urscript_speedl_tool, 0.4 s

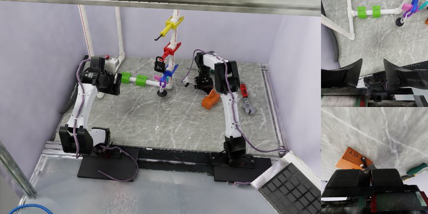R 259 1128 1143, 0 100 -1, -8 1 100, 0. L -237 934 966, 22 69 69, 95 1 -31, 69. Camera 1165, -1 74 68, 100 1 0

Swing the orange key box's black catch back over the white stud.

speedl(in_tool([0.017, -0.017, -0.011, 0.00, 0.00, 0.00]), a=5) # right
rq_move(255) # right
speedl(in_tool([0.000, 0.000, 0.000, 0.00, 0.00, 0.00]), a=5) # left
rq_move(52) # left
